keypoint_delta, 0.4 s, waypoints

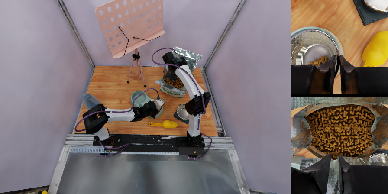R 192 711 585, 27 83 49, 88 -1 -48, 15. L 87 855 382, 68 56 47, 58 -2 -81, 9. Camera 941, -1 86 51, 100 1 0

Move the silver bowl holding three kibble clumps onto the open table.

R501498498507498498496498504 L503460501496492516506490502
